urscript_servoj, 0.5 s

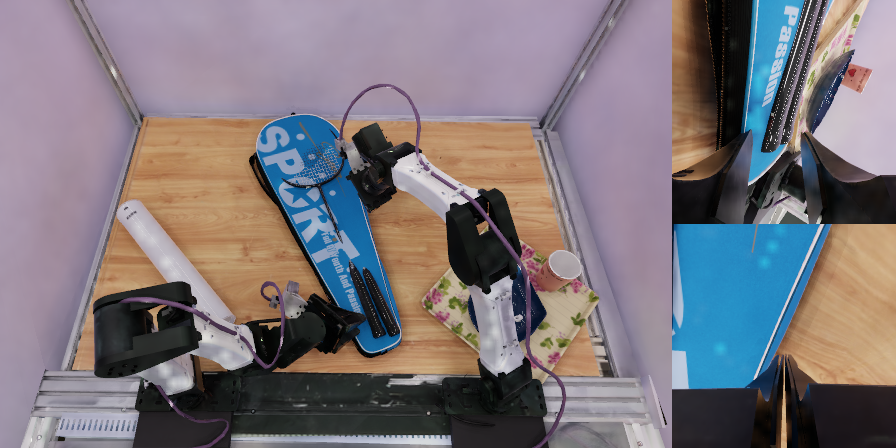R joints 29 126 102 -43 -2 -5, 425 -65 58, 32 22 -92, 56 -83 0, 0. L joints -74 88 17 38 -25 -107, 138 -25 57, 61 -61 -51, 39 -33 86, 34. Camera -162 14 982, 50 0 -86, 1 -100 1
servoj([0.5108, 2.2073, 1.7870, -0.7571, -0.0408, -0.0884]) # right
rq_move(255) # right
servoj([-1.2911, 1.5407, 0.2948, 0.6585, -0.4277, -1.8716]) # left
rq_move(155) # left

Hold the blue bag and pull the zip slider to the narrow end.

servoj([0.4992, 2.2526, 1.8800, -0.5901, -0.0931, -0.1173]) # right
servoj([-1.2376, 1.1341, 0.3091, 0.1178, -0.4434, -1.7405]) # left
rq_move(153) # left
